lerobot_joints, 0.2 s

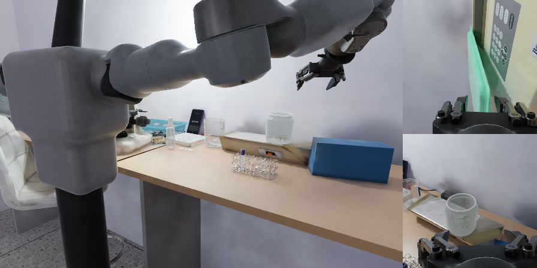R joints 9 -23 -27 83 62 -33 -67, 419 -585 297, 74 36 -57, 45 -89 2, 89. L joints 145 -25 -91 -113 5 29 -20, 430 660 154, 89 46 -7, -8 -1 -100, 46. Camera -453 -680 336, 85 48 -22, 49 -87 0
{"right_j1.pos": 8.9, "right_j2.pos": -23.4, "right_j3.pos": -26.7, "right_j4.pos": 82.6, "right_j5.pos": 62.5, "right_j6.pos": -32.7, "right_j7.pos": -66.7, "right_grip.pos": 100, "left_j1.pos": 145.3, "left_j2.pos": -25.3, "left_j3.pos": -90.5, "left_j4.pos": -112.9, "left_j5.pos": 5.2, "left_j6.pos": 28.7, "left_j7.pos": -20.3, "left_grip.pos": 51}

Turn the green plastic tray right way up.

{"right_j1.pos": 8.9, "right_j2.pos": -23.4, "right_j3.pos": -26.7, "right_j4.pos": 82.6, "right_j5.pos": 62.5, "right_j6.pos": -32.7, "right_j7.pos": -66.7, "right_grip.pos": 100, "left_j1.pos": 144.9, "left_j2.pos": -24.6, "left_j3.pos": -90.0, "left_j4.pos": -112.5, "left_j5.pos": 4.7, "left_j6.pos": 29.4, "left_j7.pos": -20.5, "left_grip.pos": 1}
